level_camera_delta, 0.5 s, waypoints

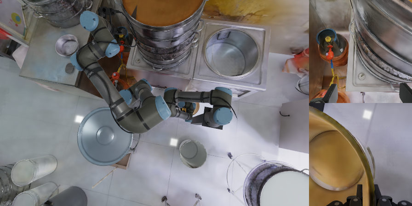R 161 1824 236, 4 100 0, -100 4 -8, 18. L -302 775 575, 9 88 47, 98 -1 -17, 87. Camera 1296, -9 98 16, 100 9 0

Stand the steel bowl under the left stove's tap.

R498500500500500501527
